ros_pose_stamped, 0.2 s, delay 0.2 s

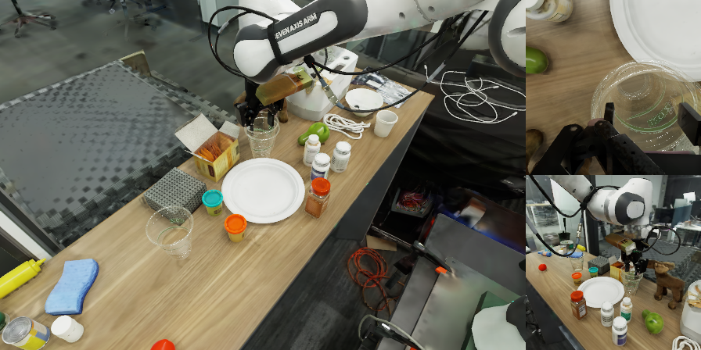R 699 -76 110, -2 1 -100, 25 97 0, 58. Camera 285 415 644, 42 -51 -75, -77 -64 0
pose: {position: {x: 0.6991, y: -0.0764, z: 0.1101}, orientation: {x: -0.128, y: -0.992, z: -0.003, w: 0.009}}
gripper: {position: 0.0582}

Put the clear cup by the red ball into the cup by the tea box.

pose: {position: {x: 0.6964, y: -0.0805, z: 0.1026}, orientation: {x: -0.128, y: -0.992, z: 0.001, w: -0.003}}
gripper: {position: 0.0585}
